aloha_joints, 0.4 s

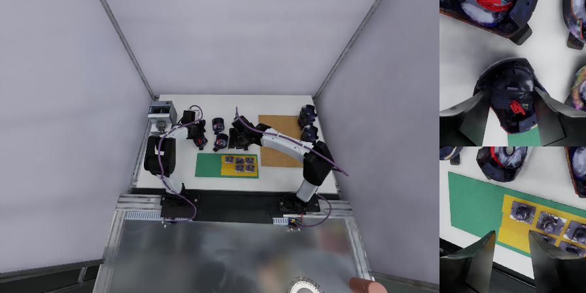R joints 49 101 80 -37 1 42, 265 32 131, 36 39 -85, 19 -92 -34, 42. L joints -7 97 55 -14 6 -10, 375 240 49, 54 -15 -83, -3 -99 16, 51. Camera -182 57 966, 47 5 -88, 4 -100 -3
[-0.124, 1.694, 0.963, -0.242, 0.097, -0.173, 0.58, 0.857, 1.762, 1.391, -0.641, 0.017, 0.735, 0.48]

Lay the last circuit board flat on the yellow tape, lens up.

[-0.122, 1.683, 0.971, -0.243, 0.091, -0.178, 0.44, 0.606, 1.753, 1.375, -0.651, -0.568, 1.018, 0.55]
